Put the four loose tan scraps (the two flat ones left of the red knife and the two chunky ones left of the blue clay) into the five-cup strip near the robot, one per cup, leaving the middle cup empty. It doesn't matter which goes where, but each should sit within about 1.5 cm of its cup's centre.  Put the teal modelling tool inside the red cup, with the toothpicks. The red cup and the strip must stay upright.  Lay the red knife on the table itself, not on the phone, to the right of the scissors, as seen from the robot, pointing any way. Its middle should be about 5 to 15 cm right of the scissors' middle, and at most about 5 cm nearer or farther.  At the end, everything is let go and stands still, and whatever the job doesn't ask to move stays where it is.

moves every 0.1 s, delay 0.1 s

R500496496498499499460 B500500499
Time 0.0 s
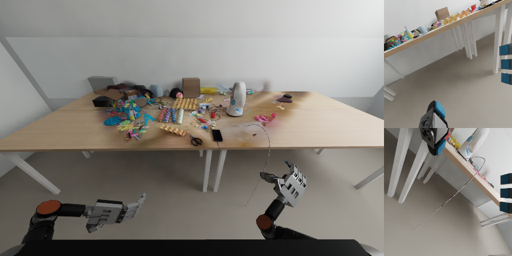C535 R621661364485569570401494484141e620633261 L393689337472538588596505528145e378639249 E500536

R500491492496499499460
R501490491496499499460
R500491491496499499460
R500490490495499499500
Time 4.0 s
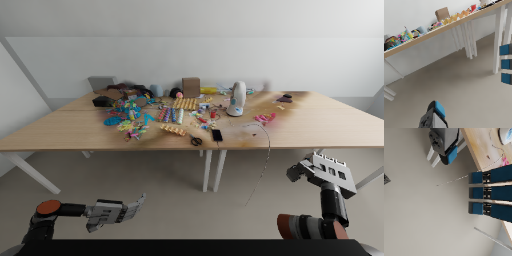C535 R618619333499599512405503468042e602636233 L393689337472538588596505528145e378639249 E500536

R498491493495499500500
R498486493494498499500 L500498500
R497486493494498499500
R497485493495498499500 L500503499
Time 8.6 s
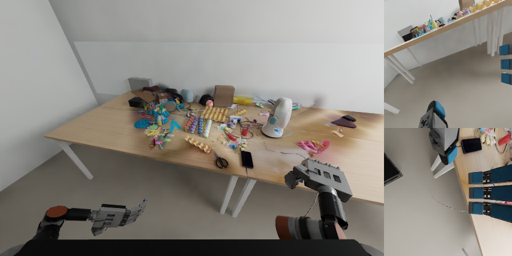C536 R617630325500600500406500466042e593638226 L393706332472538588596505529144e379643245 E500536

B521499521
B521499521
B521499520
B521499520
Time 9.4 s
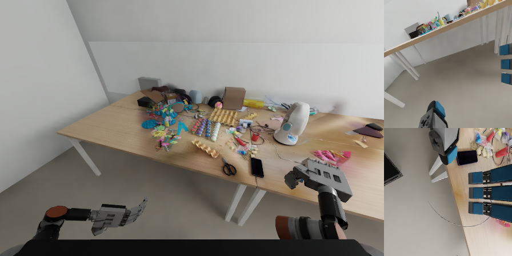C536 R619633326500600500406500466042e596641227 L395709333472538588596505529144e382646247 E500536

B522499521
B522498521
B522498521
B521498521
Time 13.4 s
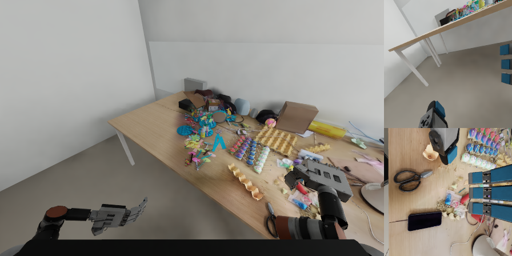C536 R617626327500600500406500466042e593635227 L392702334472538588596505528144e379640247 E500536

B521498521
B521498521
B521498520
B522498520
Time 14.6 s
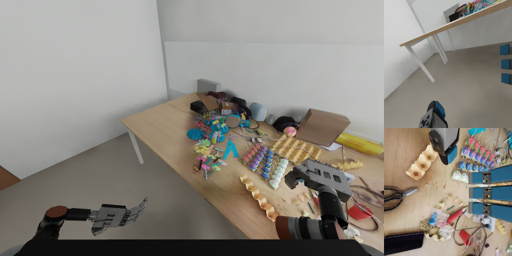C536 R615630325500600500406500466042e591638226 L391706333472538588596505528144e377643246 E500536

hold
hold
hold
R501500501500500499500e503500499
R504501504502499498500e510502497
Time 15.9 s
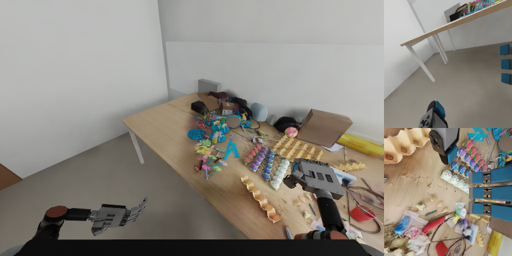C536 R626639338512598513418517446043e626637219 L395704337472538588596505528144e381642250 E500536

R517534496494486495500e555479486
R518533492493487497500e551475488
R521532488491488498500e546473489
R522530486491490499500e541472492
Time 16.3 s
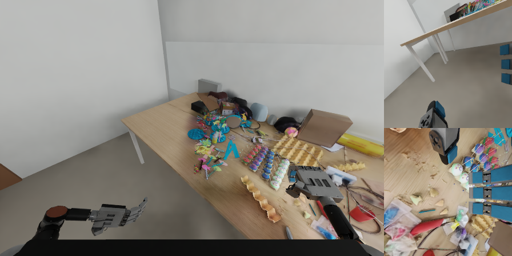C536 R632653336514599508432515429043e648628213 L395704337472538588596505528144e381642250 E500536

R521525486491492499500e535474494
R520520486492494499500e527477496
R516513489494496500500e519482497
R510507494496498499500e511490499
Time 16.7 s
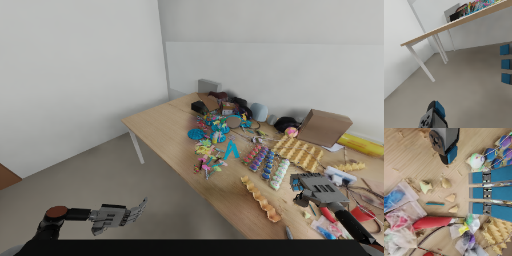C536 R639663330513599497440505420043e662618211 L395704337472538588596505528144e381642250 E500536

R504503498e504496501
hold
hold
hold
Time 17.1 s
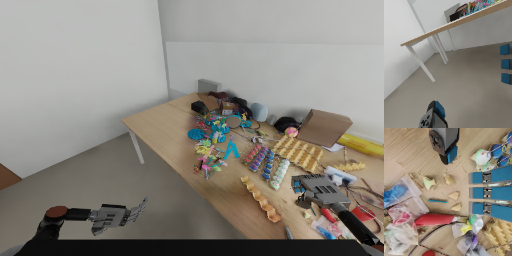C536 R641664329513599495441504419043e664616211 L395704337472538588596505528144e381642250 E500536

hold
R504504501500499500494
R507509502500498500494
R510510503500497499500
R510510503500497499500
R510511503500497499500
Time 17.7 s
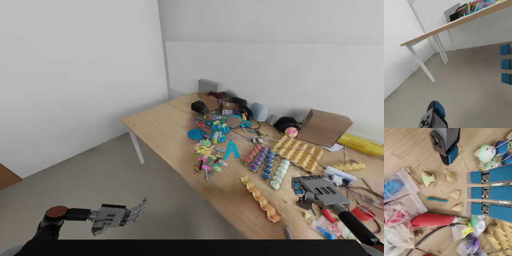C536 R644668330513599495444503417035e668614212 L395704337472538588596505528144e381642250 E500536

R509511503500497499500
R509510503500497499500
R505511501
R502512500
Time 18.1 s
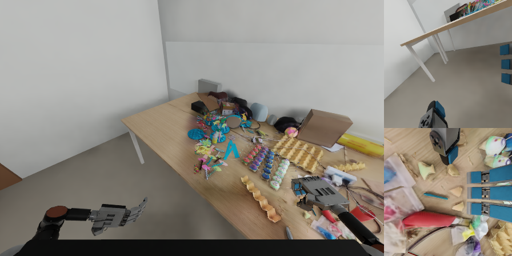C536 R647673331513599496447503415036e672610216 L395704337472538588596505528144e381642250 E500536

R500513500
R500508501
R500503501
hold
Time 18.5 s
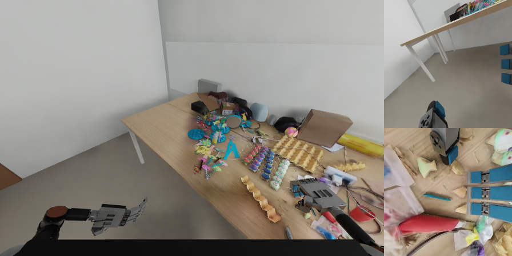C536 R647677331514599496447504415036e672611218 L395704337472538588596505528144e381642250 E500536

R500502502500500500491
R500503503500500500491
R500503502
R500503501
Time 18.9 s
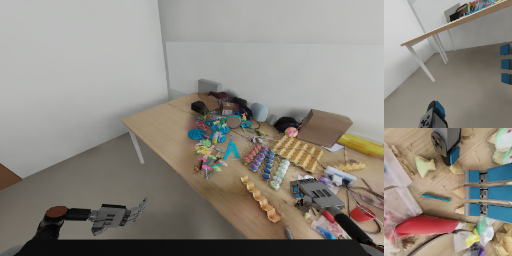C536 R647678332514599496447504415025e672612219 L395704337472538588596505528144e381642250 E500536

hold
hold
R500500500500500500494
R500500500500500500494
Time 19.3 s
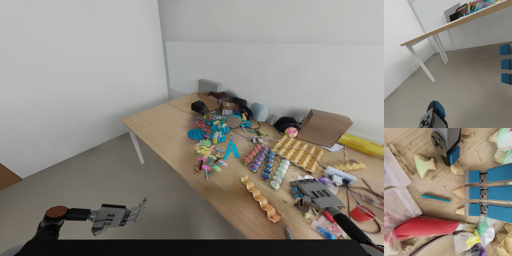C536 R647679332514599496448504415024e672612219 L395704337472538588596505528144e381642250 E500536

hold
hold
hold
hold
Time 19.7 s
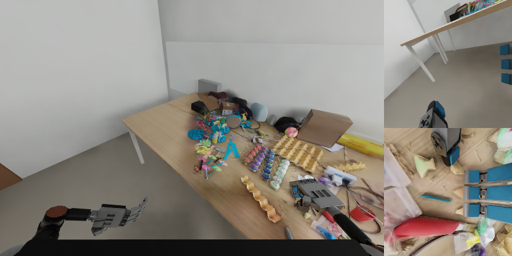C536 R647679332514599496448504415020e672612219 L395704337472538588596505528144e381642250 E500536

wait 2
R500494500
R500488500
R501489500
R501489500
R500486500
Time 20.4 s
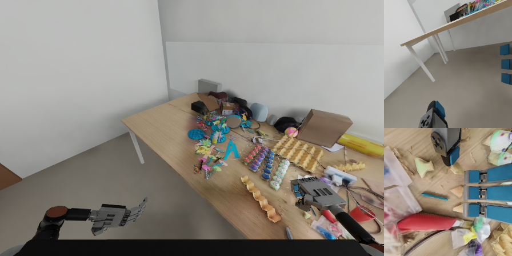C536 R647675332514599496448504415020e672611218 L395704337472538588596505528144e381642250 E500536

R500486500
R500486500
R500486500
R500486500
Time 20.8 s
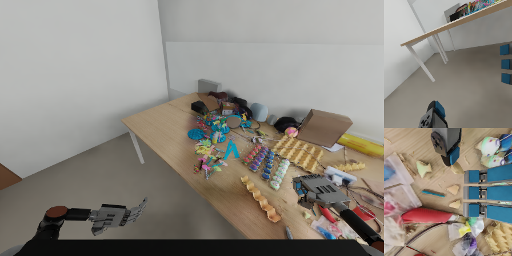C536 R647669332514599496448504415020e673610216 L395704337472538588596505528144e381642250 E500536

R500486500
R500487499
R500493499
hold
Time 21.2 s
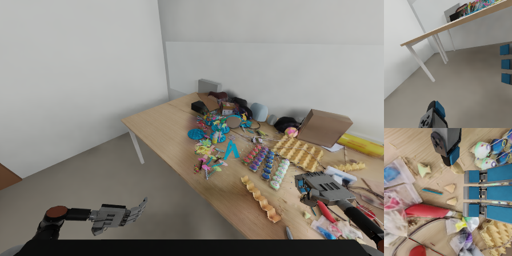C536 R647664332514599496448504415020e673609215 L395704337472538588596505528144e381642250 E500536

hold
hold
R496500503e497504502
R484500511502501501500e492513509
R469500521505502504500e487522518
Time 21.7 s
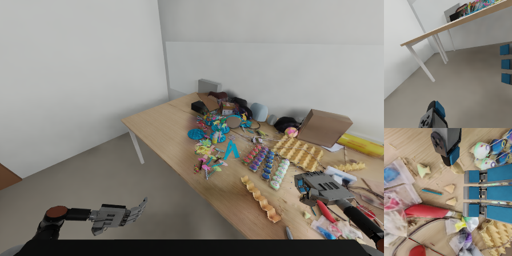C536 R646664333514599496447504415020e671611216 L395704337472538588596505528144e381642250 E500536

R455500529506502505500e481528528
R445500534506502504500e476532538
R437500536504501503500e471532546
R432500534e467528552
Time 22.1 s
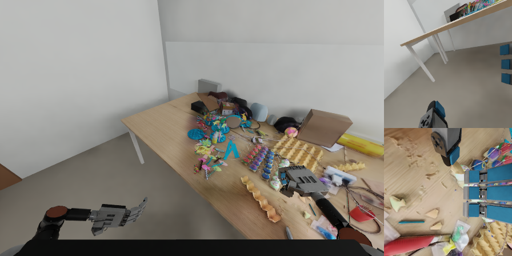C536 R626664346509600504444508418020e663622229 L395704337472538588596505528145e381642250 E500536

R429499530500499498500e465522555
R432497524499498494500e464515556
R439496517498497493500e467507551
R449496512497496492500e470502544
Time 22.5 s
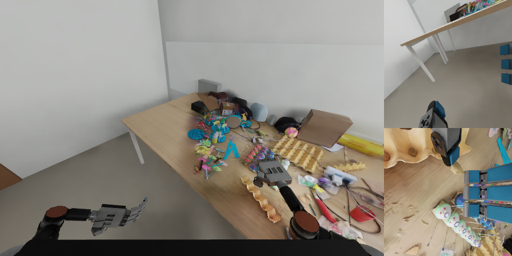C536 R598664357516599503445511417020e649631251 L395704337472538588596505528145e381642250 E500536

R462495507498496492500e477499533
R478496504499498495500e486499519
R492498502e495499507
hold
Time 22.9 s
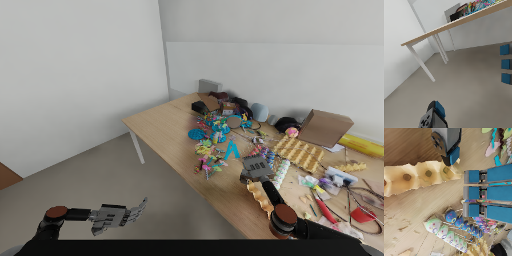C536 R585663360525597501450513414020e640631263 L395704337472538588596505528145e381642250 E500536

hold
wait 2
R501504500
R502508500
R502509500
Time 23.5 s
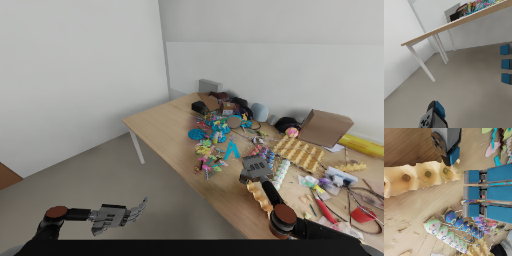C536 R585664360525597501450513414020e640631264 L395704337472538588596505528145e381642250 E500536

R502507501
R502506501
R502505500
R501502499
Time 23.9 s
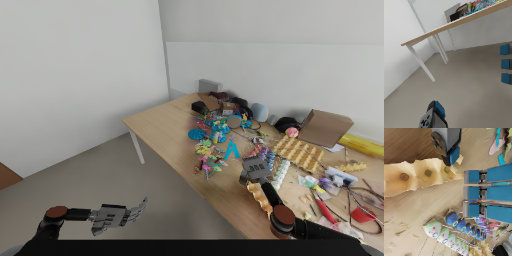C536 R586667360525597501450513414020e640631263 L395704337472538588596505528145e381642250 E500536

hold
R500500500500500500511
R500500500500500500511
R500500500500500500505
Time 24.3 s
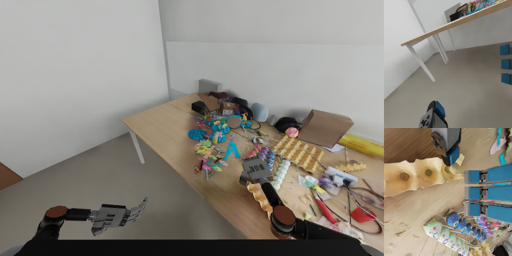C536 R586667360525597501450513414026e641631263 L395704337472538588596505528145e381642250 E500536

hold
hold
hold
R500494500
R500488500
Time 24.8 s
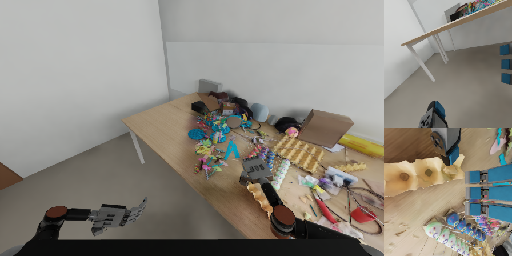C536 R586667360525597501450513414028e641631263 L395704337472538588596505528145e381642250 E500536

R500485501
R500489501
R500492500
R500495500
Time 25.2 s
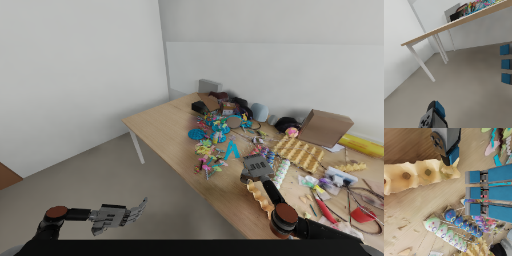C536 R586662360525597501450513414028e641631264 L395704337472538588596505528145e381642250 E500536

hold
hold
hold
R505498500501503501500e498502497
R520494499502511502500e494506489
